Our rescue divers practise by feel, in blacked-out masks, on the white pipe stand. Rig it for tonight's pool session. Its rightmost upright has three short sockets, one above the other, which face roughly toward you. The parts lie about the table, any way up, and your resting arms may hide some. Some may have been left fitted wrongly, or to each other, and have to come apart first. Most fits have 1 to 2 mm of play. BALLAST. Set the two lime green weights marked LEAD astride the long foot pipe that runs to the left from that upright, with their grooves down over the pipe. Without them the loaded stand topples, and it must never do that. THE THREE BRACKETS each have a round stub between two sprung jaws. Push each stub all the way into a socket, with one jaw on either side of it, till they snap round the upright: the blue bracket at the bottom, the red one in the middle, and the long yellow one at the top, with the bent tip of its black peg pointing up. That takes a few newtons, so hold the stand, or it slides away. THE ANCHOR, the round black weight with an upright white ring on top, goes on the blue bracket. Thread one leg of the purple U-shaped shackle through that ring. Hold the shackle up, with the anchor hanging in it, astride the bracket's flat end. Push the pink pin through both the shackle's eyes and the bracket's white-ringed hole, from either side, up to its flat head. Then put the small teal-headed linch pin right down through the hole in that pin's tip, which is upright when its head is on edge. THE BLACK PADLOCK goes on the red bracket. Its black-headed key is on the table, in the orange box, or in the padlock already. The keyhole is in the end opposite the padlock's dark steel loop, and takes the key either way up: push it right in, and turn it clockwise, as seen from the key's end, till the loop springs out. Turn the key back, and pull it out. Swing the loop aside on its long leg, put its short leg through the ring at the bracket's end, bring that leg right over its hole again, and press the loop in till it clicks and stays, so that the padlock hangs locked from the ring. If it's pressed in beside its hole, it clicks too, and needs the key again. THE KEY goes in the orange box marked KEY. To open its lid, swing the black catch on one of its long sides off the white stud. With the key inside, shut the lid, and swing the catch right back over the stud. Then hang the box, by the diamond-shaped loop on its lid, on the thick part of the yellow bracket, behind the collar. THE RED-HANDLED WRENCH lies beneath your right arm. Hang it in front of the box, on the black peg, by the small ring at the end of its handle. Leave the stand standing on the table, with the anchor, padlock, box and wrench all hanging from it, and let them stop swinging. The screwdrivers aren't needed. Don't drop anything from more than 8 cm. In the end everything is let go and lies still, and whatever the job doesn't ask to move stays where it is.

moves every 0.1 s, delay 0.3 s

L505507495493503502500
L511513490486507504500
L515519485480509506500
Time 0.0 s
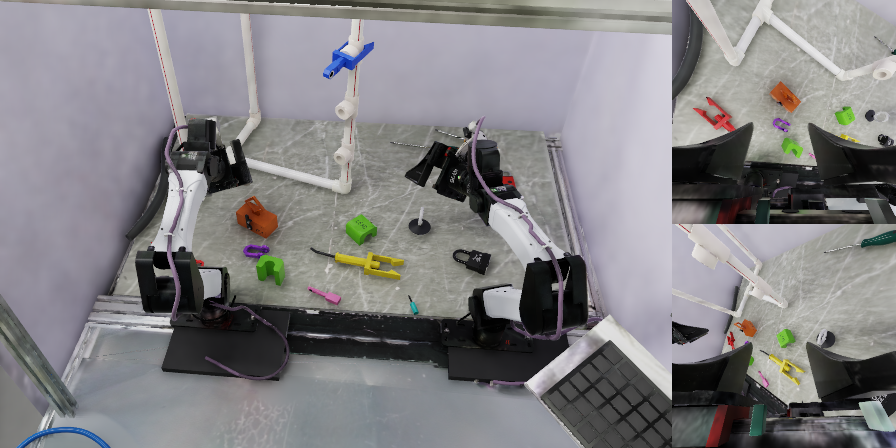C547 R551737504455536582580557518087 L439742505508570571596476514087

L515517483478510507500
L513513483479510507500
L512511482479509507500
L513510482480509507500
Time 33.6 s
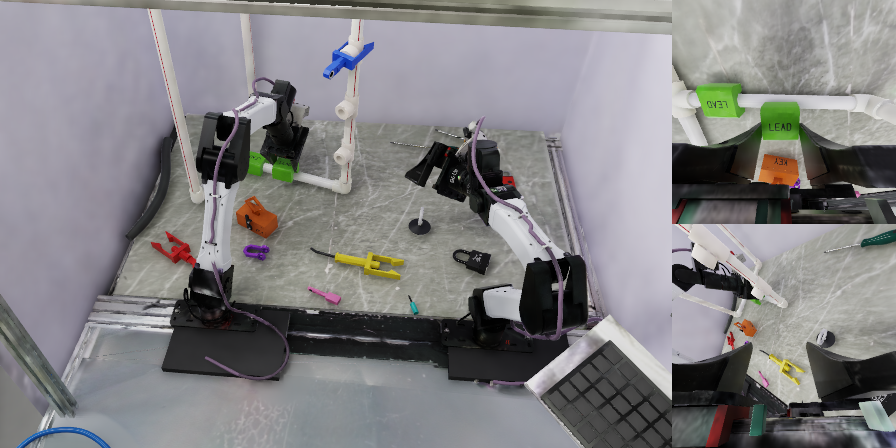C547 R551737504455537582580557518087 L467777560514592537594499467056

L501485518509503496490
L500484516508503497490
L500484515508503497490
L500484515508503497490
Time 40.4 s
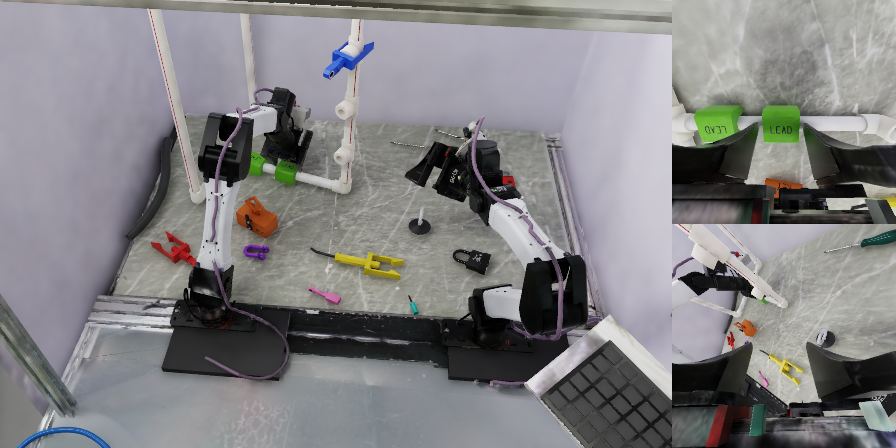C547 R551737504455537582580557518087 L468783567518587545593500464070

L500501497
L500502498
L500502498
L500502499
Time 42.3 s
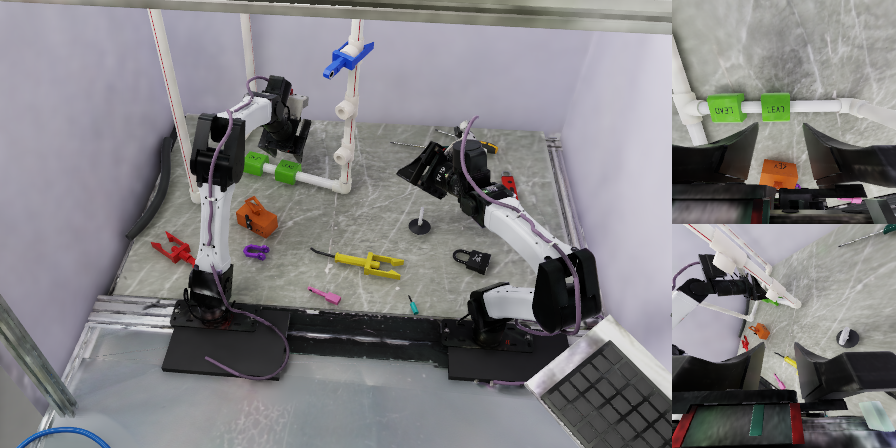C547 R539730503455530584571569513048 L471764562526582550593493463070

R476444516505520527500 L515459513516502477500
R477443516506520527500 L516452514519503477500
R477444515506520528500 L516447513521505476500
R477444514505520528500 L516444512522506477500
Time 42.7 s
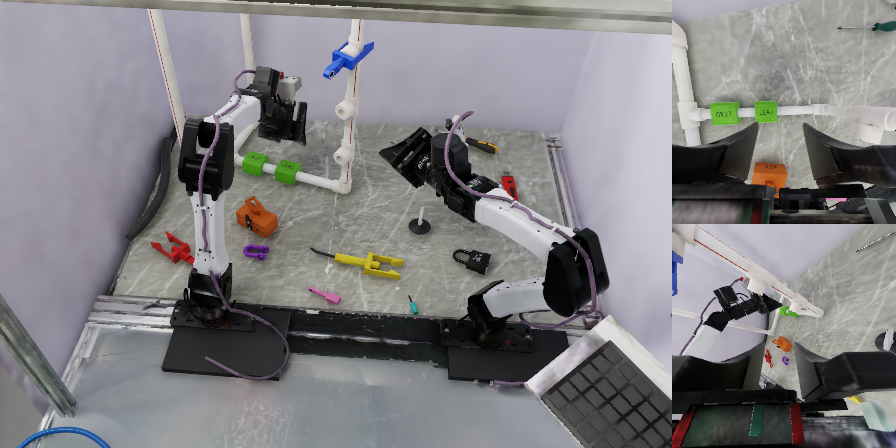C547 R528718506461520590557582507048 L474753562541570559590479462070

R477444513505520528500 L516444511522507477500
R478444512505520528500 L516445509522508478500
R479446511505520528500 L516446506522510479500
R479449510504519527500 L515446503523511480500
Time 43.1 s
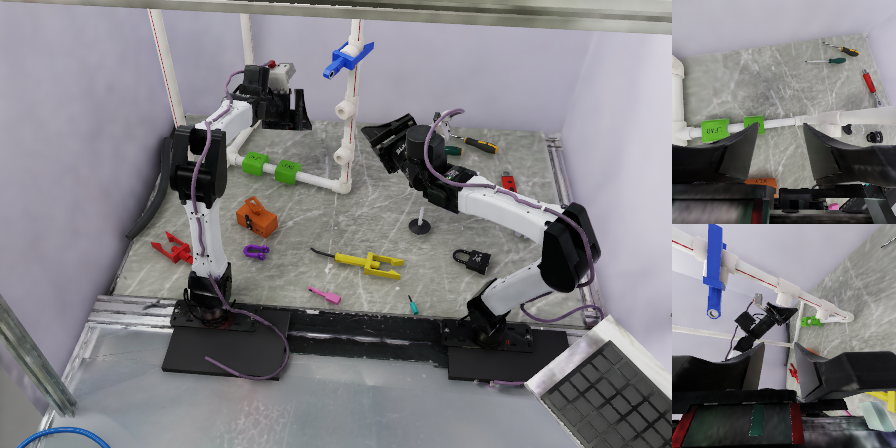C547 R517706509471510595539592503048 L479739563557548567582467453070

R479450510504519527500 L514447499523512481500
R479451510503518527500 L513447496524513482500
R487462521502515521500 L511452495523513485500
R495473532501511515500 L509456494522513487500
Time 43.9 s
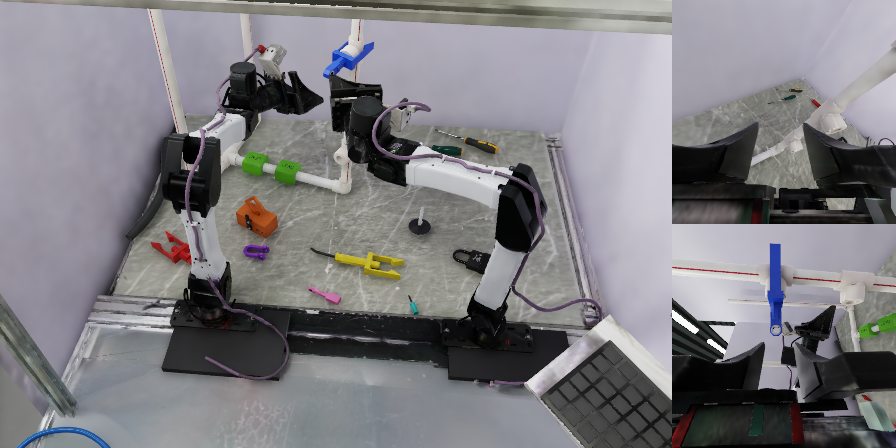C547 R501682520496496600500600504048 L489715559580503560557464426070

R498496499 L508477483523516492500
R498496499 L508488483522516494500
R498496499 L509496483521517495500
R498496500 L509507485520516497500
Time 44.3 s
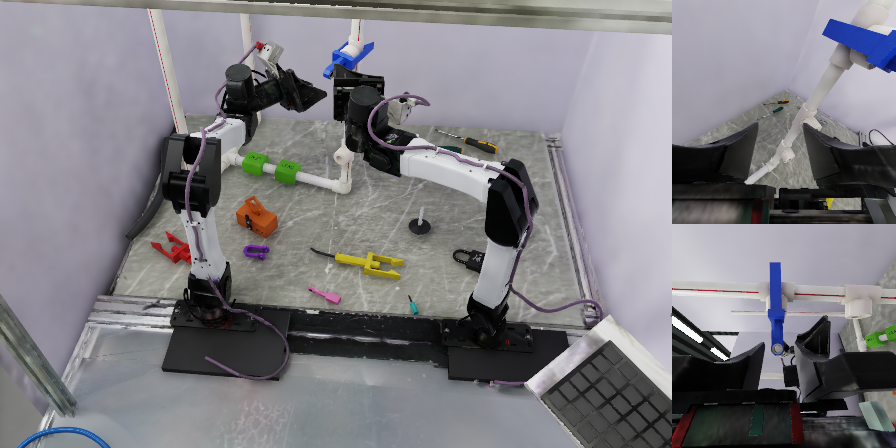C547 R503682524500496600498600504048 L493705552588485546542475413070

R498499500 L509514485519515498500
R498502500 L513511492514511499500
R497505500 L517507498510507499500
R498505500 L518503504505503499500
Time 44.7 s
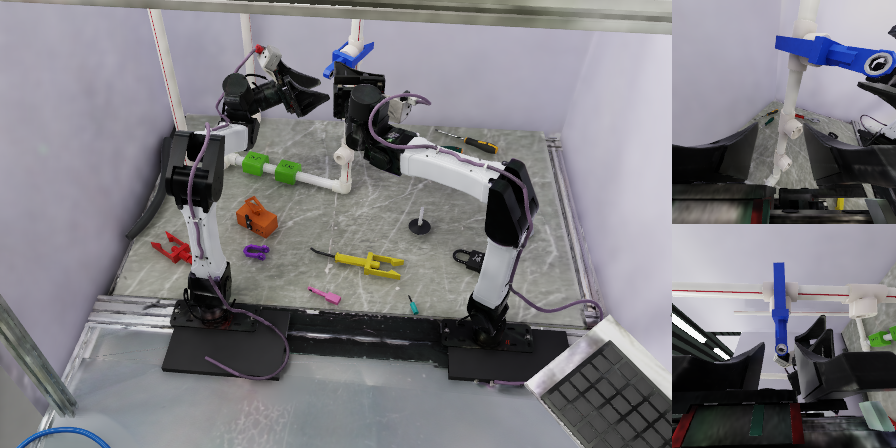C547 R503680524500495600496600505048 L496703545593474526525493403070

R498504500 L518501508503501499500
R499503499 L515501512
R499502499 L512501516502498499500
L511504518501497499500
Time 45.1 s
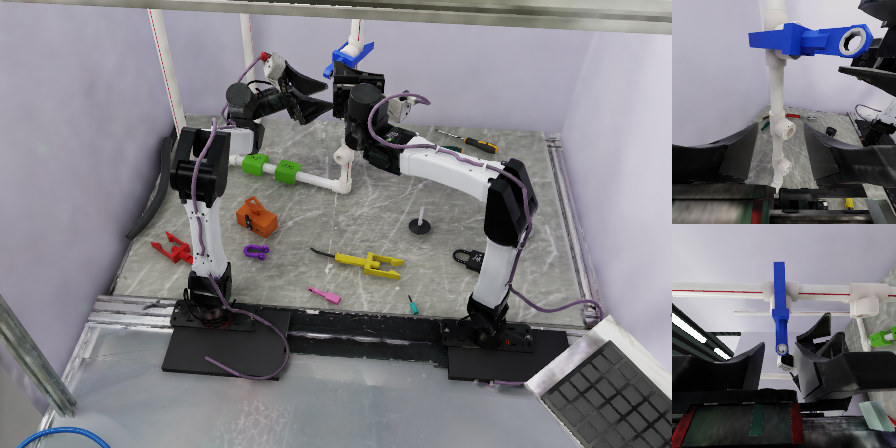C547 R503680525500496600497600504048 L500703541595473516517500401070

L512505520500497499500
L512506520499497499500
L510506520499496499500
L506506520499495499500
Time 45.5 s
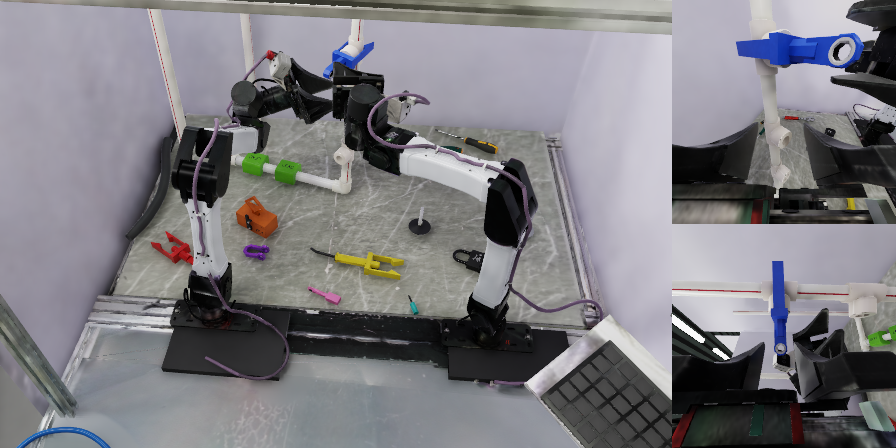C547 R503681524500496600497600504048 L503701540595472513514504401070

L504507521498495499500
L503506521498495499500
L502506521498495498500
L502506521498495498500
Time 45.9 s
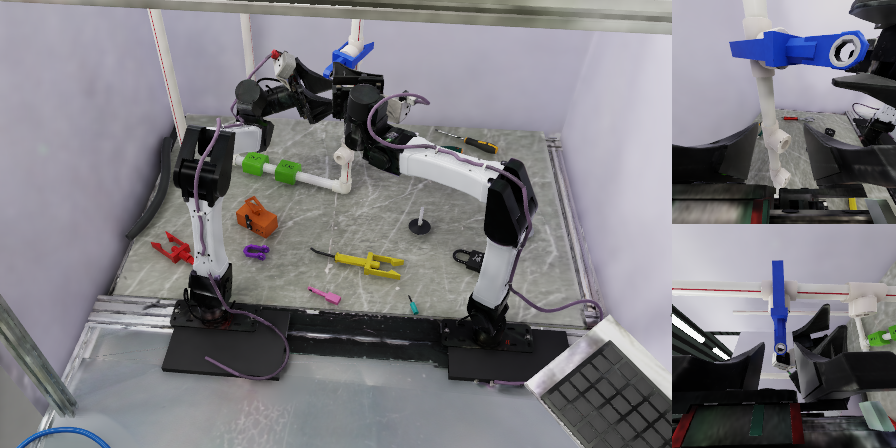C547 R503681524499496600497600504048 L505702540595472511513504401070

L502507518498495499500
L501504511499496499500
L500499505
L500497501
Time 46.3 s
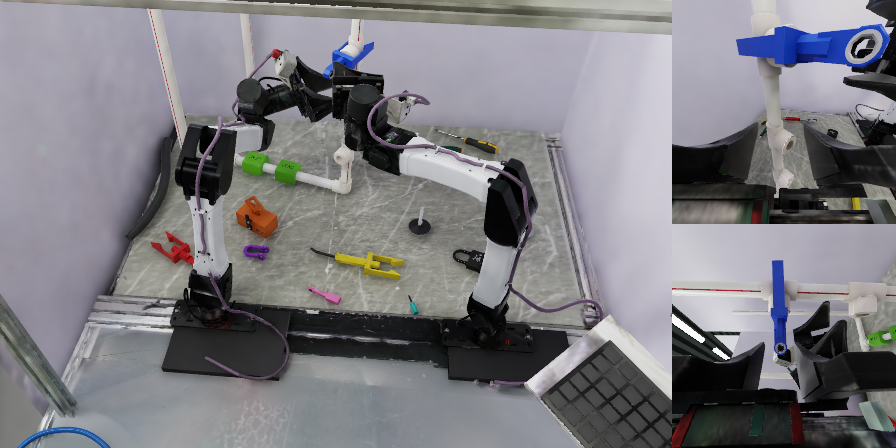C547 R503681524499496600497600504048 L506703544595472515516502401070

L500498499
L500499498
L500500498
L501500498
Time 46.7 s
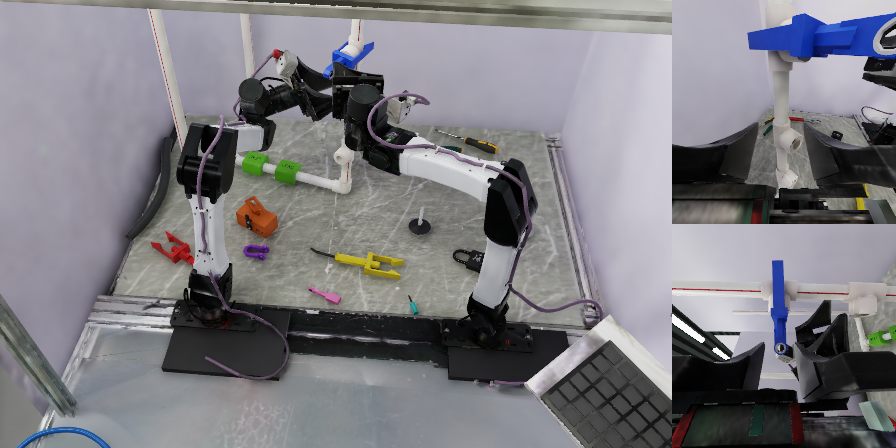C547 R503681524499496600497600504048 L506703546594471517519502402070

L500500498
L500500498
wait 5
L508497500500501500480
L515495501500501500480
L519493503500501500485
L515496505
L512500509498498500500
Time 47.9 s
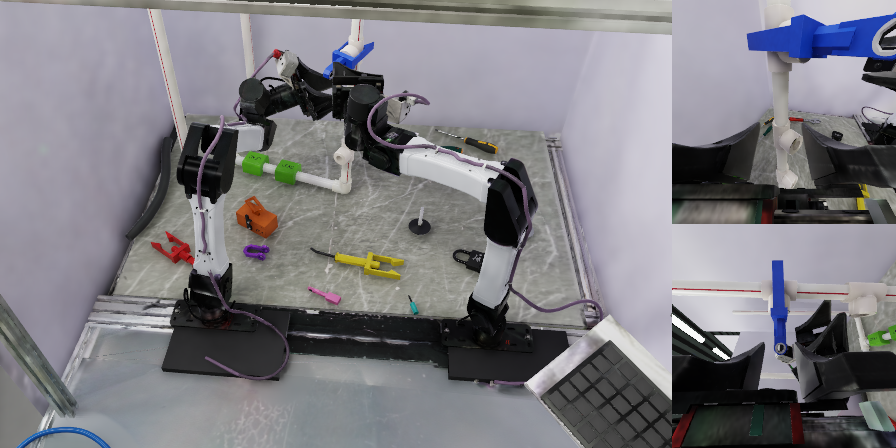C547 R502681524499496600497600504048 L507702545594471516518503402052

L510502511497497501500
L510501512497497500500
L510500511497497500500
L510501509497497500500
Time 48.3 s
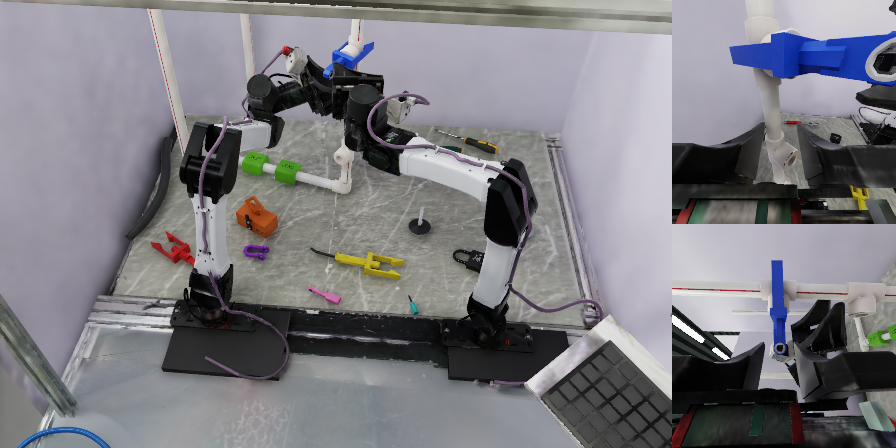C547 R502681524499496600497600504048 L512700544595470513515505401051

L510502509497497501500
L509501510497497501500
L506501509497497500500
L503503509497498500500
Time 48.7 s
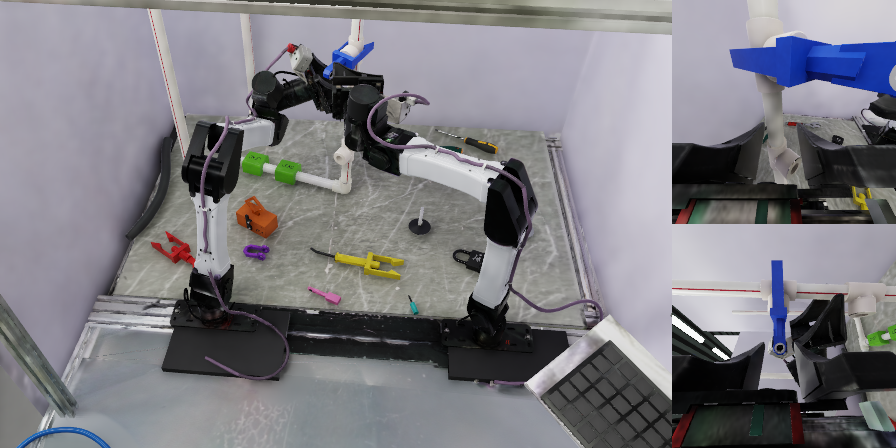C547 R502681524499496600497600504048 L515699545595470514516505401051

L501505508497498500500
L501505508497498500500
L501503507498498500500
L500502506
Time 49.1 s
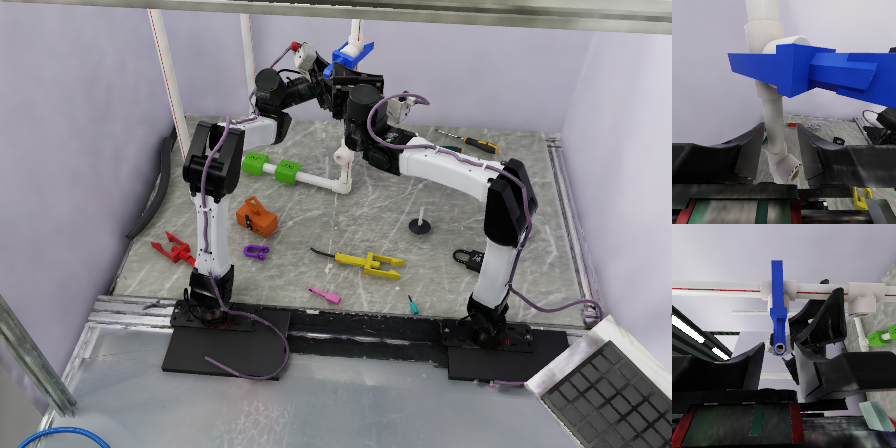C547 R502681524499496600497600504048 L516699546594471514516505401051

L501502505
L500502504
L500501503
hold
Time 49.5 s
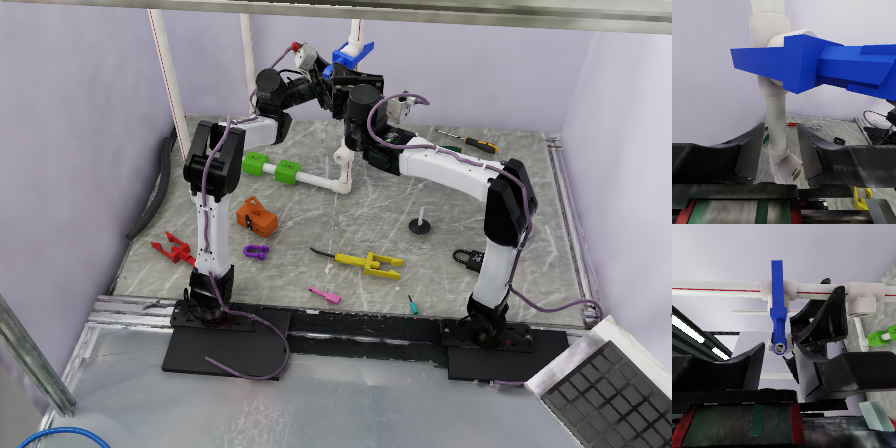C547 R502681524499496600497600504048 L516699547594471516517503402051

hold
hold
hold
L500499499500500500460
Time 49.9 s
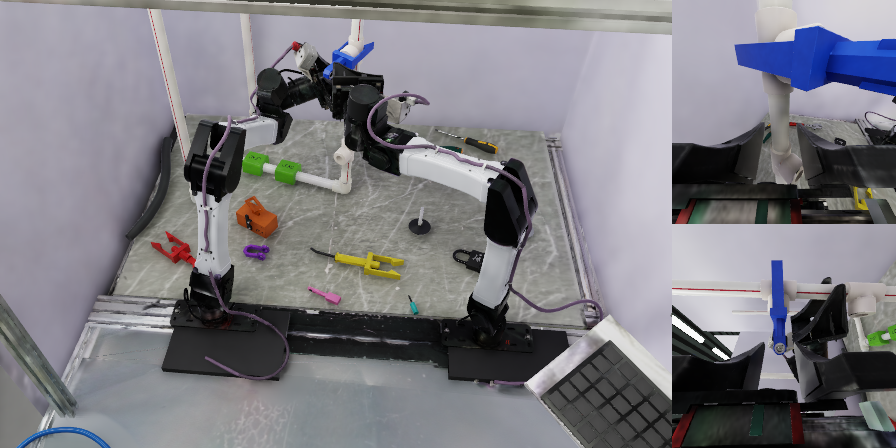C547 R502681524499496600497600504048 L516700548594471517518503402051

L500499499500500500460
L500499499500500500462
L500499499500500500477
L500499499500500500477
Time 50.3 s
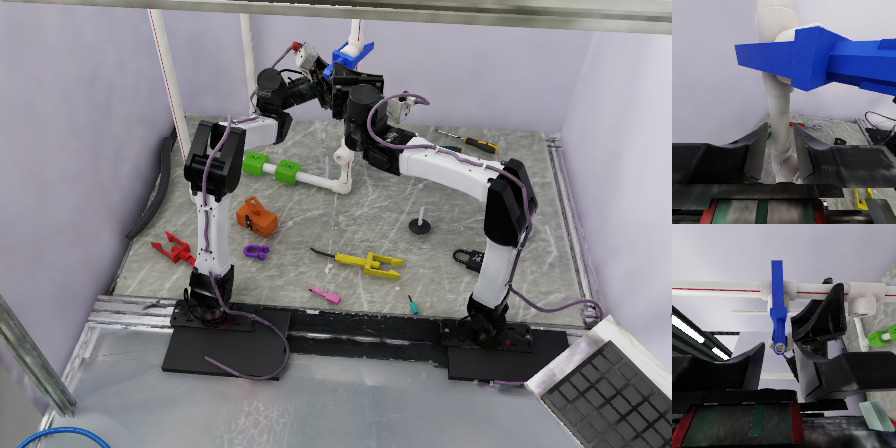C547 R502681524499496600497600504048 L516700548594471517518503402025

L500499499500500500476
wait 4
R499499508
R498499515501500499500
R497499517
R496497519
R499492519
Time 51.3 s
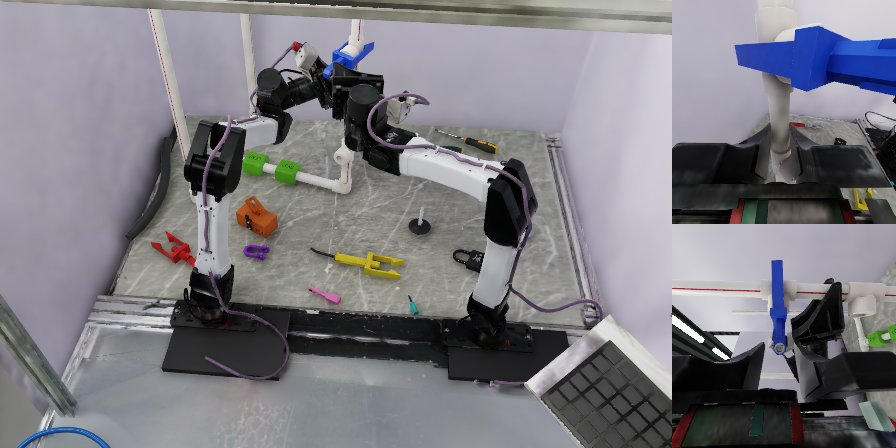C547 R502681525499496600497600504048 L516700548594471517518503402025

R500487517502499502500
R501487513502499502500
R500489513
R499492513
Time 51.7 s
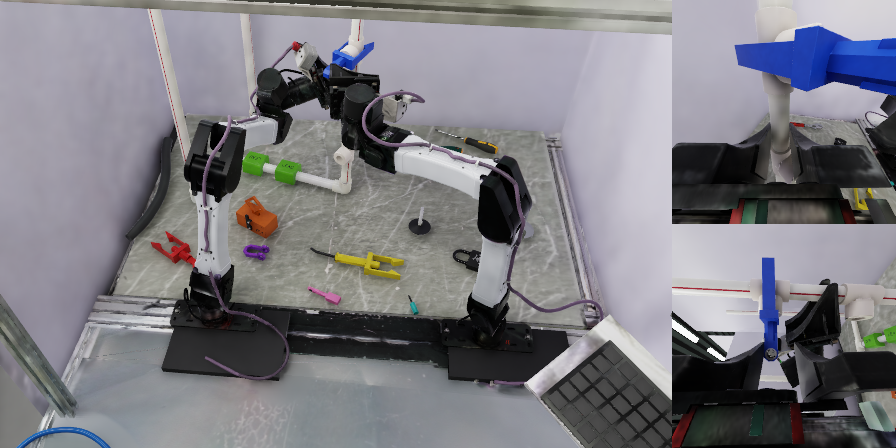C547 R501683529499497600499600503048 L516700548594471517518503402025

R499492515
R500493515
R500494511
R500494508
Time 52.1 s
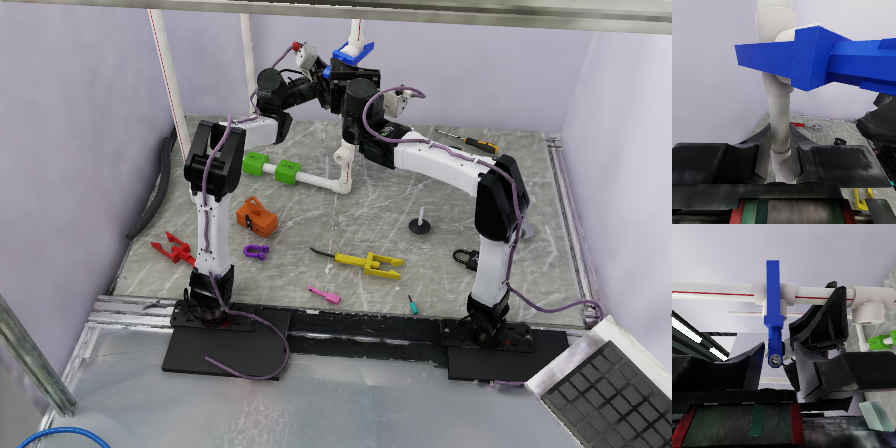C547 R501682531499496600499600504048 L516700548594471517518503402025

R500494506
R500494506
R500494506
R501495505
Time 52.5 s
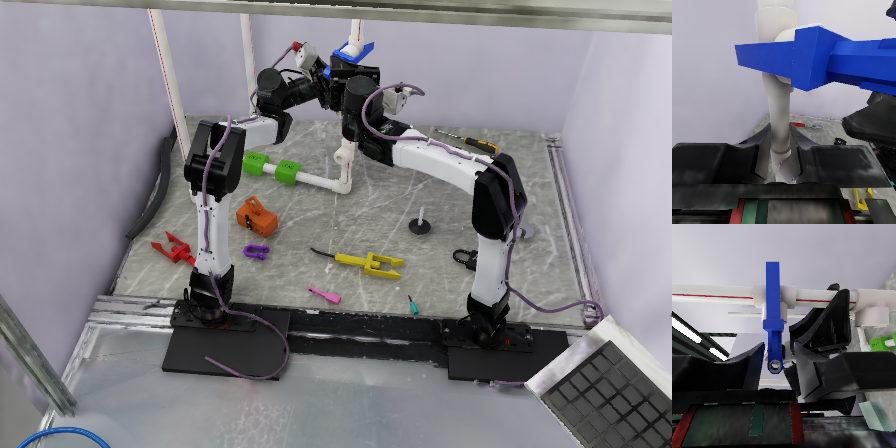C547 R501682533499496600499600504048 L516700548594471517518503402025

R501498504
hold
hold
hold
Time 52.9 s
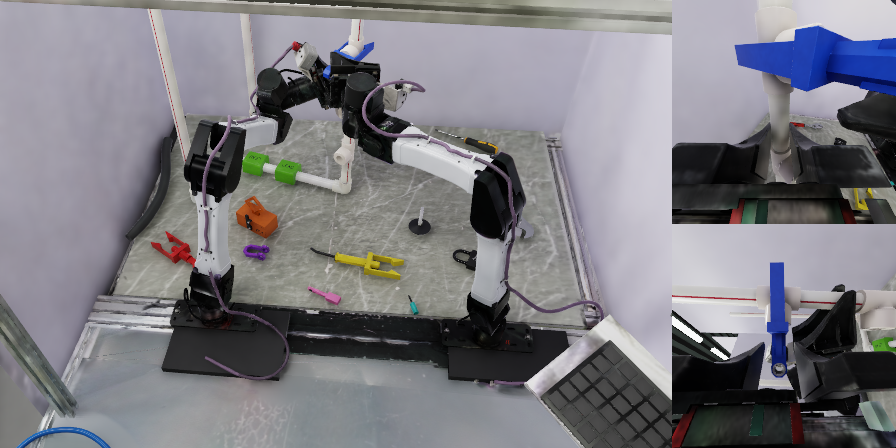C547 R501680534499495600498600505048 L516700548594471517518503402025

hold
hold
hold
R500499499501500501460
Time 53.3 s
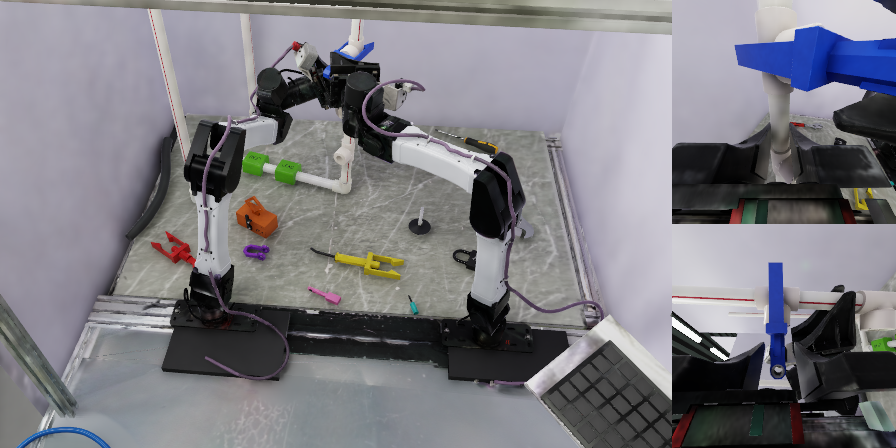C547 R501681534498496600498600504048 L516700548594471517518503402025

R500499499501500500460
R500499499501500500464
R500499500500500500482
R500499500500500500481
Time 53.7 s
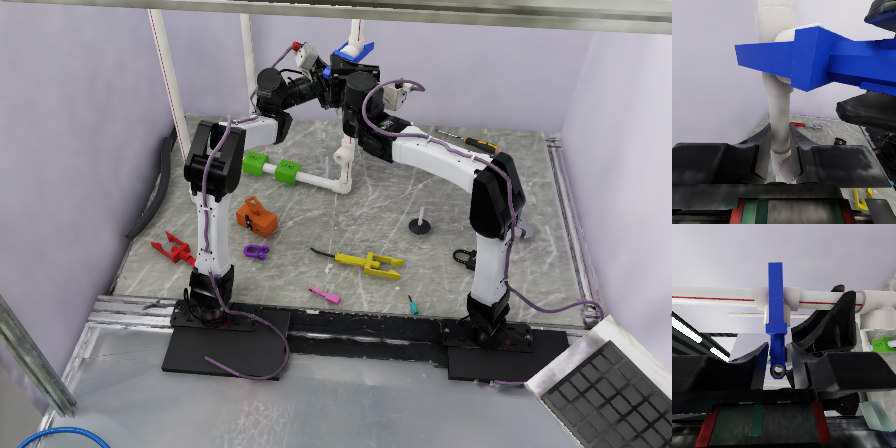C547 R501681534498496600498600504020 L516700548594471517518503402025

R500499499500500500481
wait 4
R499499496
R497499493
R495499490
R494499489
R492499486
R490499483
R487499478
R485499475
R483499472
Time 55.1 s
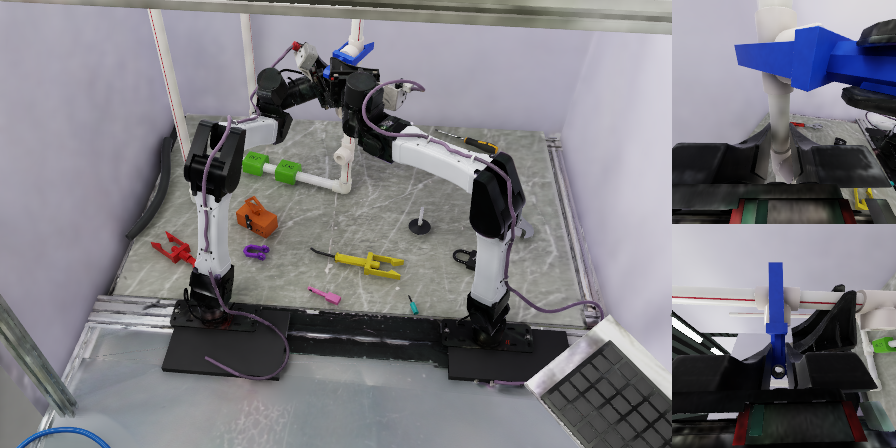C547 R501681534499496600498600504020 L516700548594471517518503402025

R483499472
R485498473
R478498468
R478498471501497500490
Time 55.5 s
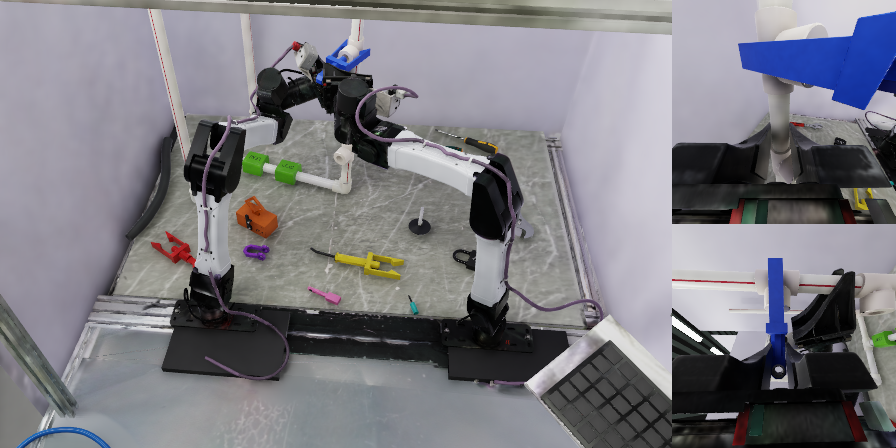C547 R498681529501496600498600504020 L516700548594471517518503402025

R475497468501496500490 L499500503
R473497467501494500490 L498500506
R471497465501493500490 L498500508500497499490
R472497467501492500490 L498500510500496498490
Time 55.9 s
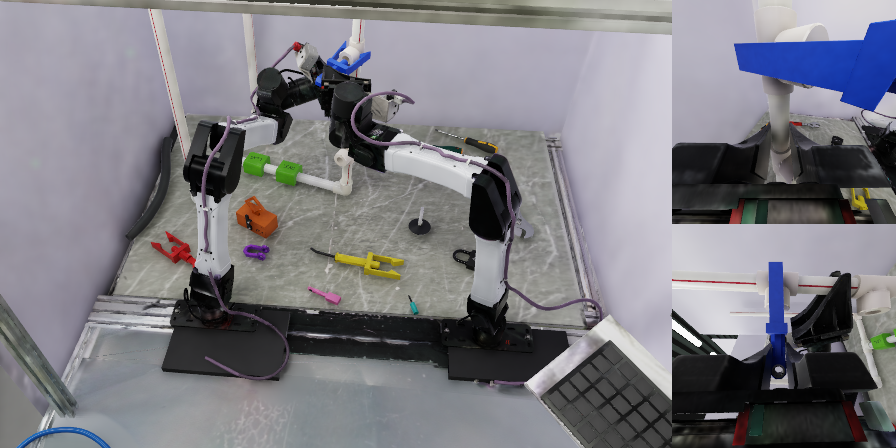C547 R498681526506496600498600504020 L517700545595472514515503401025

R481497475501495500490 L498500510500496498490
R495497490 L498500509500496498490
R498498493 L499500509500496498490
R499498493 L499500509500496498490
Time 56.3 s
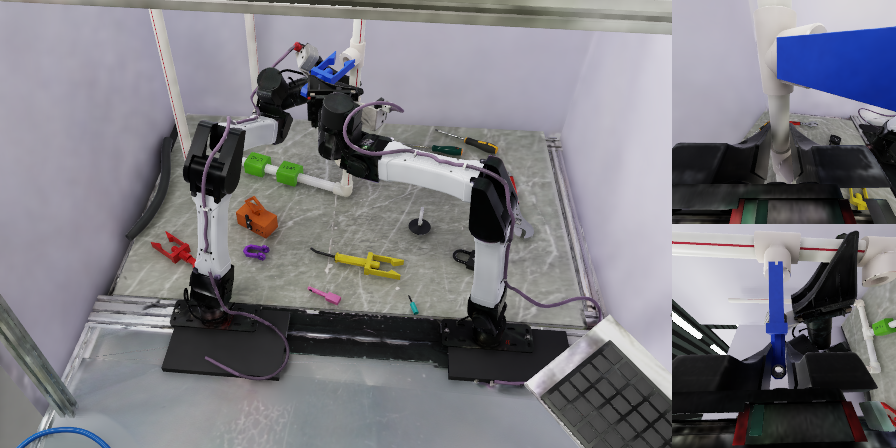C547 R488681516497496600498600504020 L517700545595473513514503401025

R497499490 L499500508500497498490
R496499490 L498500507500497499490
R497499492 L498500506
R498500495 L497500505
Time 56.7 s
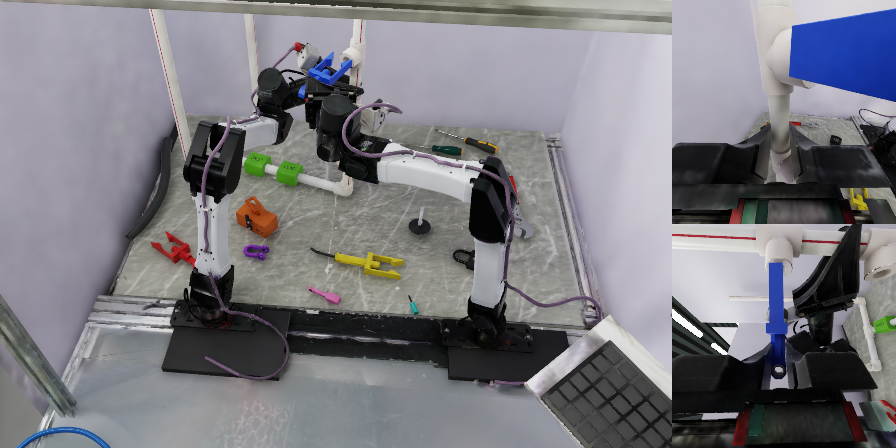C547 R488680516498495600498600505020 L517700545595472514515503401025

R499500497 L497500504
R499500496 L498500504
R498500497 L498500503
R499500497 L498500503
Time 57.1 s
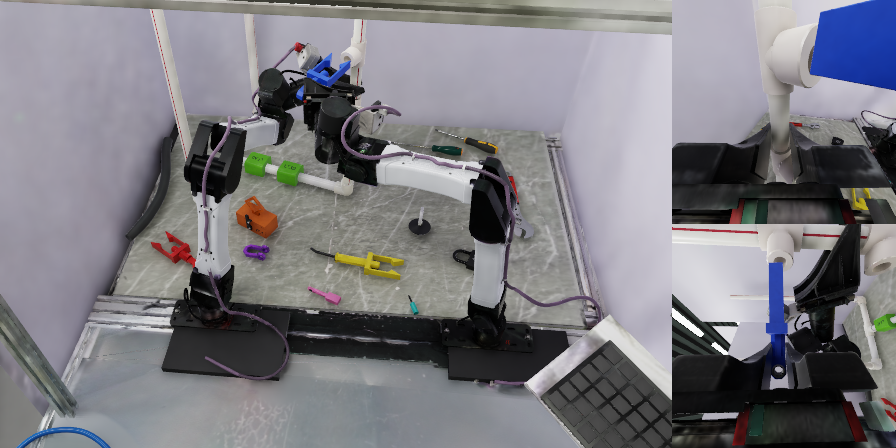C547 R488680515498495600498600505020 L518700546595471515516503401025

L498500502
L498500502
L498500501
L498500501
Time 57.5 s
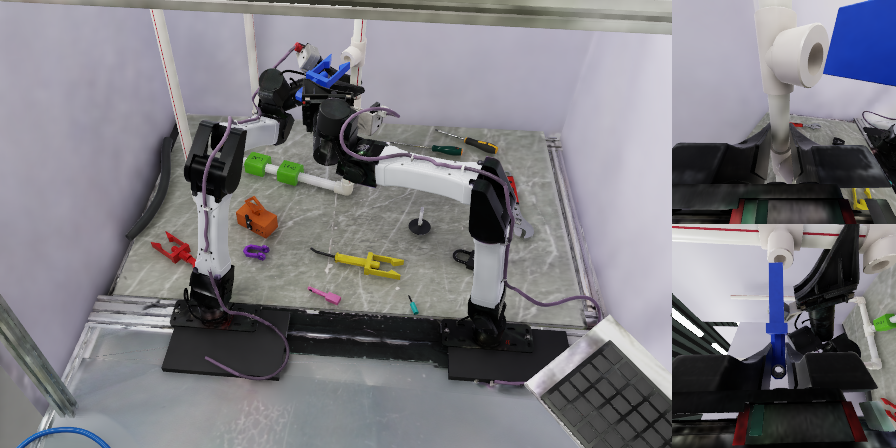C547 R488680514499495600498600505020 L518700546594471515517503402025

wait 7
R500505486
R501509472 L500500500
R503513462 L500500500500500500490
R510522467499501501490
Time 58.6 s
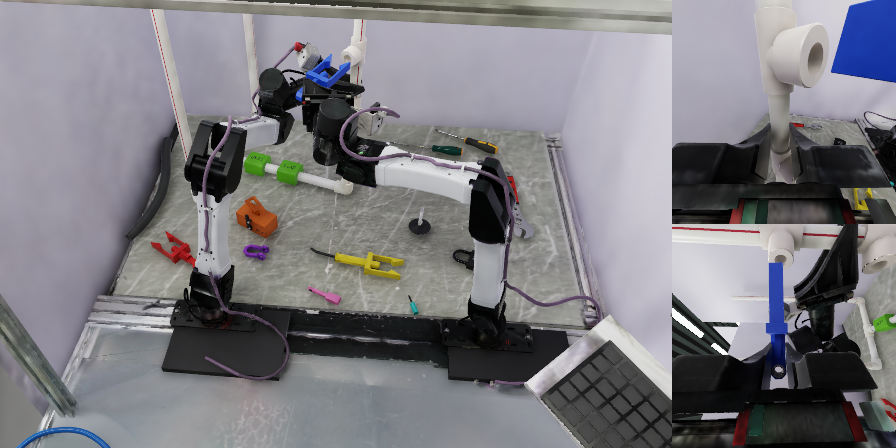C547 R487680513499495600498600505020 L518700547594471516518503402025

R520523477500502503490
R524525487500503505490
R522530492500503505490
R517532492500502505490
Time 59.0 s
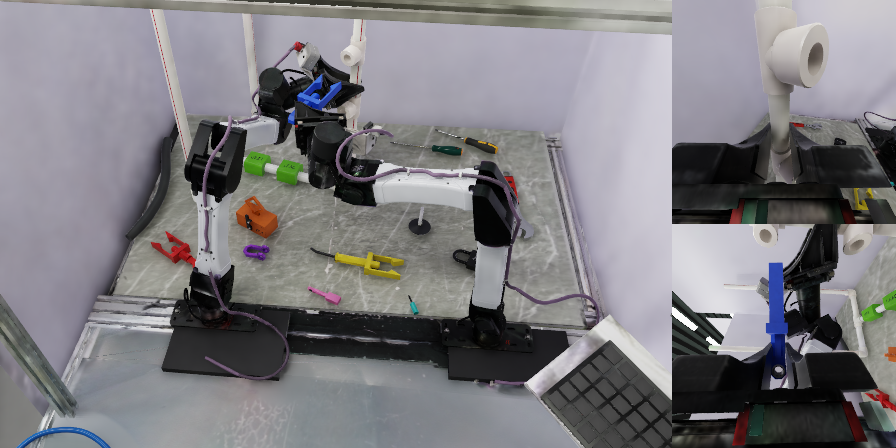C547 R484689502495496600501600504020 L517700547594471516518503402025

R514534492500501505490
R513536495500500506490
R512535497501500507490
R510535499501499508490
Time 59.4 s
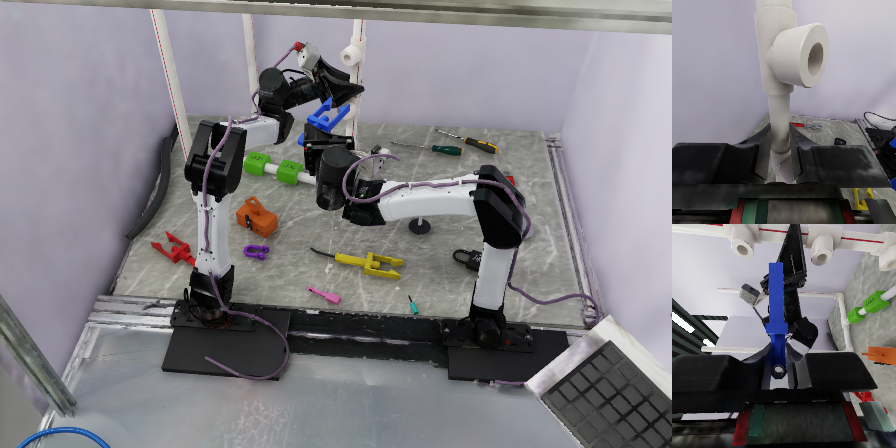C547 R488703500497498600503600502020 L517700547594471516518503402025

R506537502501499507490
R501542505500499506490
R498547508500499504490
R496549512499498503490
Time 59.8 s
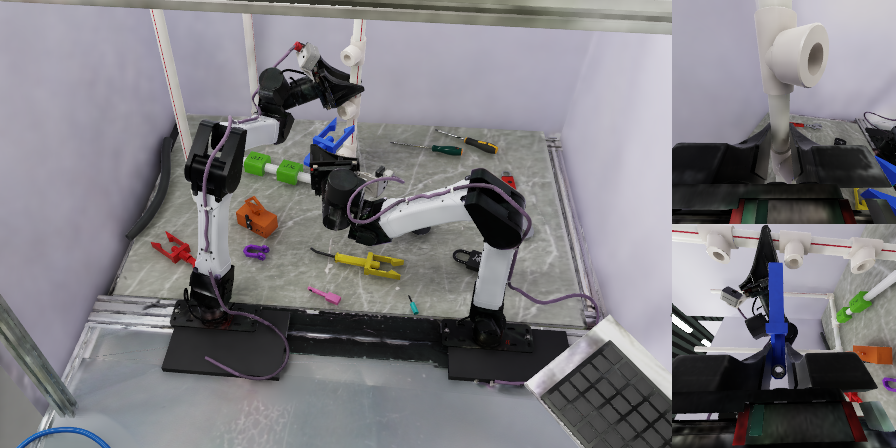C547 R491713499497497600500600503020 L517700547594471516518503402025

R496547514499498504490
R496543516500498505490
R496542519500498505490
R495544520499498504490
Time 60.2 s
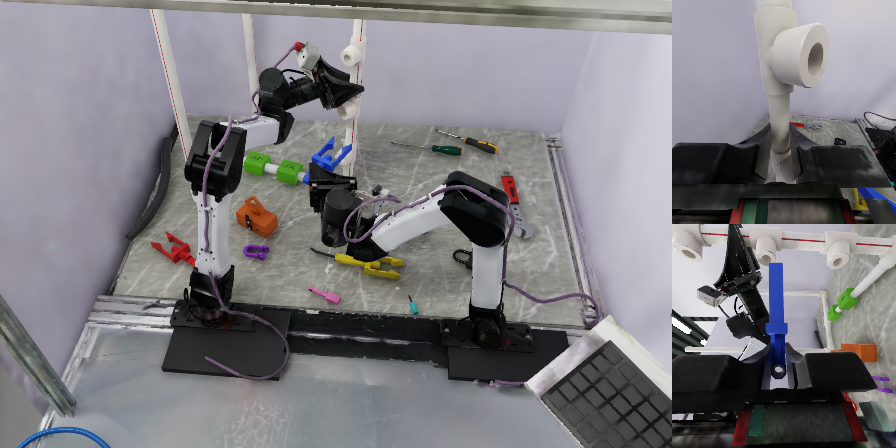C547 R489728500496499600500600501020 L517700547594471516518503402025

R495541520499498504490
R497527515500498504490
R499521515500498505490
R500514516500498505490
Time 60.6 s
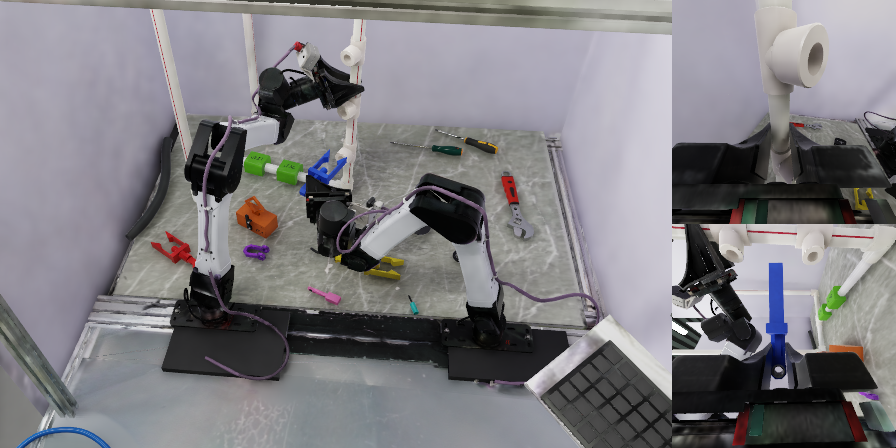C547 R486742505495500600499600500020 L517700547594471516518503402025

R500514518500499505490
R500515518500499504490
R499512515500499504490
R501504514501499505490
